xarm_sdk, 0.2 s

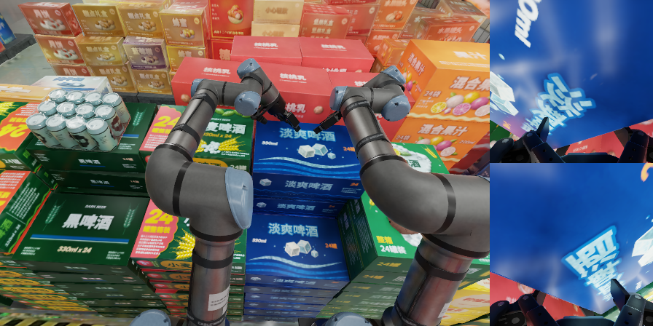R 678 -272 1227, 7 61 -79, -81 49 32, 88. L 689 -172 1225, 0 -62 -79, 86 41 -32, 88. Camera -88 29 1857, 67 -1 -74, 1 -100 2
right.set_servo_cartesian([678.3, -272.2, 1226.9, 158.1, 31.9, -133.4])
right.set_gripper_position(850)
left.set_servo_cartesian([688.8, -171.8, 1225.1, -158.1, 31.9, 127.3])
left.set_gripper_position(850)

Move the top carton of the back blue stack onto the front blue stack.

right.set_servo_cartesian([658.2, -269.0, 1225.8, 157.9, 31.7, -133.5])
left.set_servo_cartesian([666.8, -170.5, 1225.0, -157.9, 31.8, 127.3])
left.set_gripper_position(847)
